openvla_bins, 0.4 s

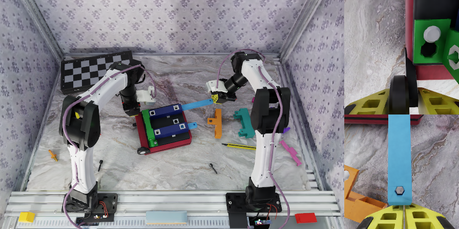R 184 -62 1042, -54 52 67, -26 -85 45, 0. L -166 -19 1017, -1 51 86, 26 84 -49, 22. Camera 953, 0 -50 -86

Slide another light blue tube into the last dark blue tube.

128 128 128 128 128 128 0 128 128 128 128 128 128 17
